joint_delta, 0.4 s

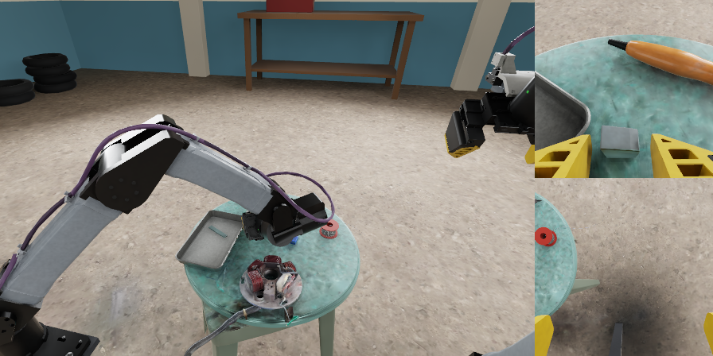R joints -11 78 97 -82 -6 -11, 282 -366 312, 46 2 -89, 4 -100 0, 93. L joints -55 139 98 -41 -59 -80, 383 26 31, 75 42 -51, 50 -87 1, 34. Camera -172 -115 513, 83 18 -53, 21 -98 0

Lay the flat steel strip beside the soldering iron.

R775484369625585655500 L556303448437597611509
